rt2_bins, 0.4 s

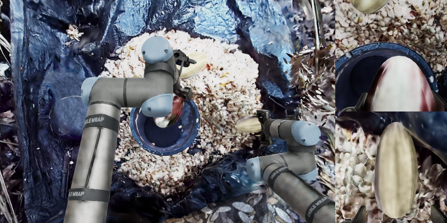R 467 -457 119, 34 2 -94, -93 14 -34, 87. L 639 -112 309, -4 -17 -98, -65 -75 16, 85. Camera 344 1 1057, 31 -9 -95, -28 -96 0

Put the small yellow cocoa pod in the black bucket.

0 137 128 99 127 129 128 3 110 125 74 107 107 110 128
